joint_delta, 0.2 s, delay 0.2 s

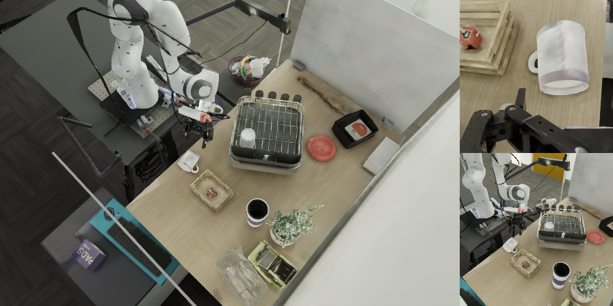R joints 38 10 -26 -154 -82 140 -9, 401 -48 282, 28 -66 -70, -96 -19 -21, 88. Camera 999 -508 1687, -29 34 -90, 76 65 1

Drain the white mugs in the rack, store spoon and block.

R474583474535423558561500
